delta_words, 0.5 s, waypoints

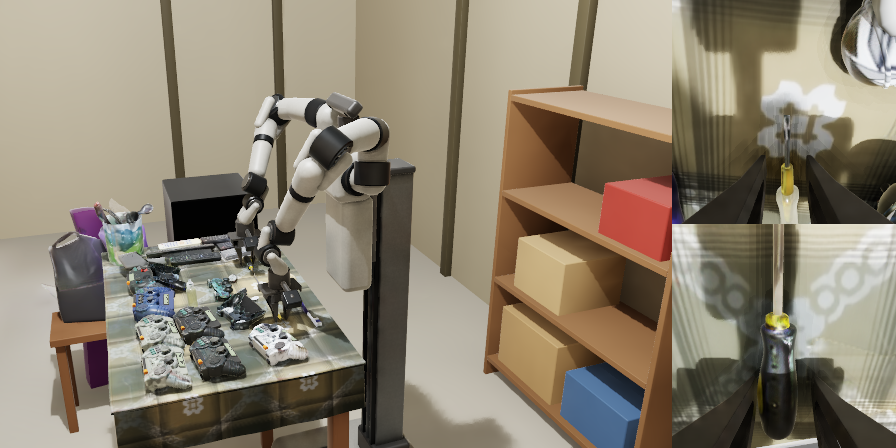R -282 815 1894, 0 100 -1, -94 0 -34, 35. L -146 818 1530, 0 100 0, -91 0 -42, 25. Base. Camera 830, 0 34 94, 100 0 0

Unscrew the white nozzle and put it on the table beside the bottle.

R up 39 near 1 tipnear 1 tipright 1 open 1 L left 6 up 55 away 1 ccw 10 open 1 B500500500
